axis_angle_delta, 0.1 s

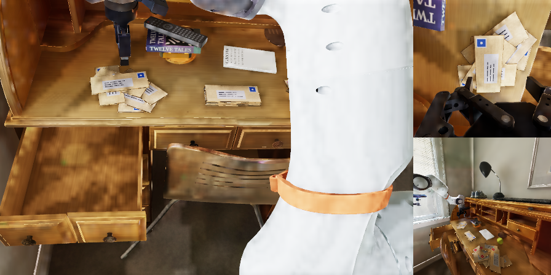R 704 135 122, 1 3 -100, -100 7 -1, 88. Camera -70 233 713, 58 -29 -76, -32 -94 11

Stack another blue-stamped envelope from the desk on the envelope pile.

position: 0.4 0.7 0.0; rotation: -0.03 -0.05 1.00 0.4; gripper: 8.8
